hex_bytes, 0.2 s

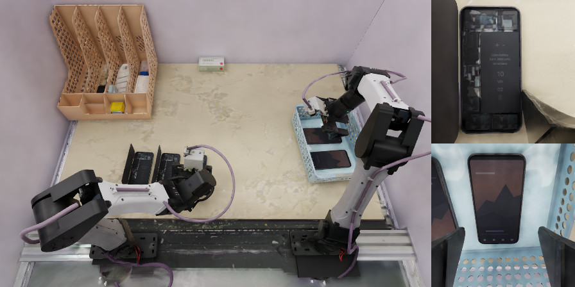R 411 792 510, -32 95 0, -5 -2 100, 88. L -70 840 321, 7 65 75, 100 0 -9, 72. Camera 859, 0 88 48, 100 -1 0

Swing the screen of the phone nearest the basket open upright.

7D580186780080080000080C8087FE800800800008
